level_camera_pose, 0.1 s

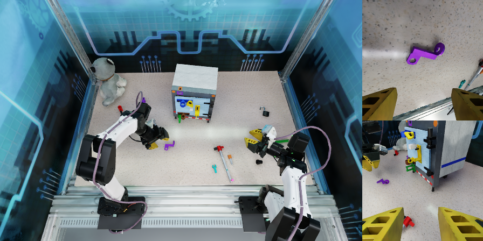R 275 798 394, -75 21 63, 65 1 76, 33. L -106 909 420, 51 86 -4, 82 -47 32, 57. Camera 984, -1 86 51, 100 1 0
R569700349425521563565501576033 L474727355551586496582453532057

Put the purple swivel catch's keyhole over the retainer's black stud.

L474726358559581506581441503057
